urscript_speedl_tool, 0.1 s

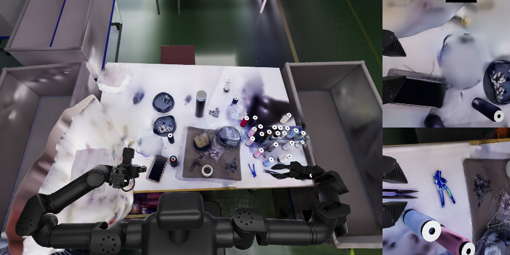R 509 1214 234, -55 82 13, 24 0 97, 30. L -273 1107 234, 4 95 30, 99 0 -15, 31. Camera 1487, 1 92 39, 100 -1 0

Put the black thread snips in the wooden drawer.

speedl(in_tool([-0.002, -0.003, 0.001, 0.00, 0.00, 0.00]), a=5) # right
rq_move(182) # right
speedl(in_tool([0.000, 0.000, 0.000, 0.00, 0.00, 0.00]), a=5) # left
rq_move(181) # left
